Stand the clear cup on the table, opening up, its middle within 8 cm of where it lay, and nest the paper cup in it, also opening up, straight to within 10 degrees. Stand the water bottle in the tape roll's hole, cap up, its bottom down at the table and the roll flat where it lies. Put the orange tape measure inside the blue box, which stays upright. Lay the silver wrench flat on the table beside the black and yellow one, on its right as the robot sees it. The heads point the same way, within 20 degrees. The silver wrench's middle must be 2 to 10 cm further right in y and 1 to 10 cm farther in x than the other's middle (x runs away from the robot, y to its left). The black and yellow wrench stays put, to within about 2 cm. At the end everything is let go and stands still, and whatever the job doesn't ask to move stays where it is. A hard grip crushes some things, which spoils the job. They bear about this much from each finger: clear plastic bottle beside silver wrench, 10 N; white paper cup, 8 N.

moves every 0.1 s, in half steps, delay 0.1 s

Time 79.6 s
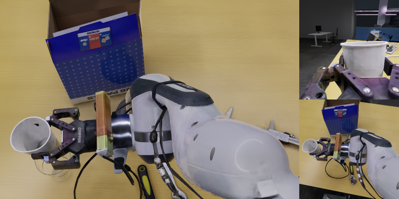C560 R431694338401495489489499599075e537612268

R498530504498496495500
R503530504497496492500
R504530502497496492500
R504530500497496492500
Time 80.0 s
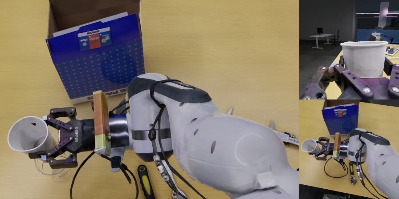C560 R430694338401493488488498599075e538614271

R504530500497498492500
R505528504497498492500
R505520504496500494500
R502510505
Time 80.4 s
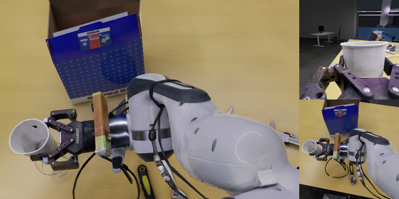C560 R430697338401496487487498599075e538615272

R501504503
hold
hold
hold
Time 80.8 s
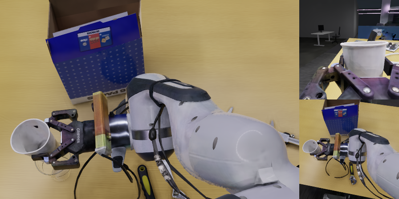C560 R430698338401496487487500599075e539616273

hold
R508512497496500509500
R515524496491500520500
R517542497491500520500
R519554498492500521500
R515560501498500519500
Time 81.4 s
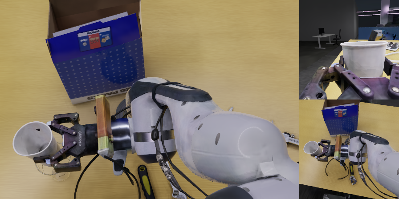C560 R431702338401493487487504599075e540619276

R510558503499500515500
R506552505503500512500
R503548504505500509500
R501536503505500507500
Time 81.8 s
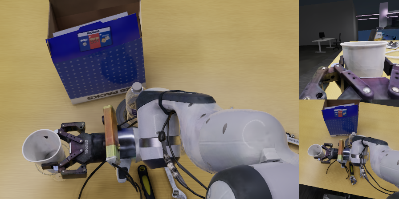C560 R433711338401489488487506599075e544626284

R497528501504500506500
R496516500505500504500
R496508500
R498506499
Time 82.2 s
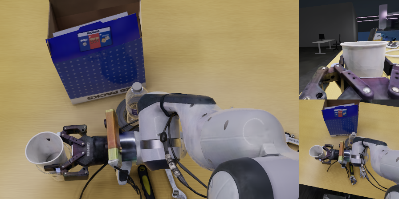C560 R433715338402487488487506599075e545630287

R499504497
R499506497505500503514
R499506497504500502514
R499504497504500502512
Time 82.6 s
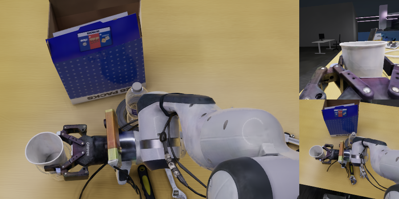C560 R433715338402487488487505599082e545630287

hold
hold
hold
hold
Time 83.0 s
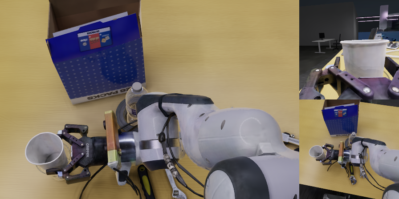C560 R433716338402487487487503599089e544630288

hold
hold
hold
R524498505
R549498508
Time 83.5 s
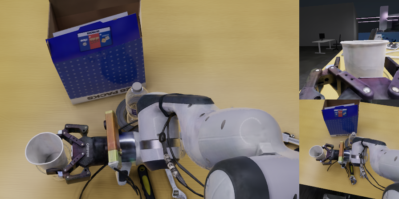C560 R433716338402486487487503599089e545630288

R590492512503500490500
R623484512507498481500
R634456511509498467500
R630430507508498455500
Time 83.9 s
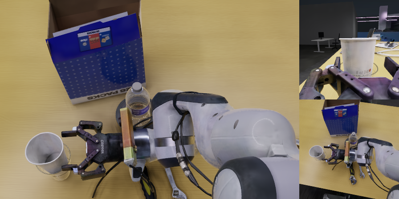C560 R444716341401489488488501599089e547628285

R588408491506498454500
R550400475504498455500
R520416463503498461500
R508438460500498467500
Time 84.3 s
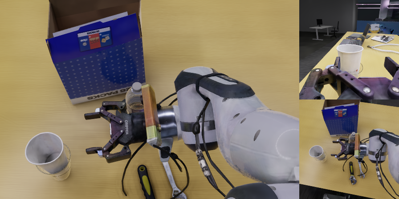C560 R458702346401504488488498599089e546616272

R507464463499498475500
R508482469495500482500
R508498475495500487500
R509508477494500490500
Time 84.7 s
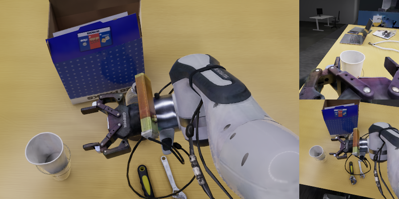C560 R458694344402514488487497599089e539609261

R507510481495500493500
R507510481495500493500
R508510484495500493500
R508508484495500493500
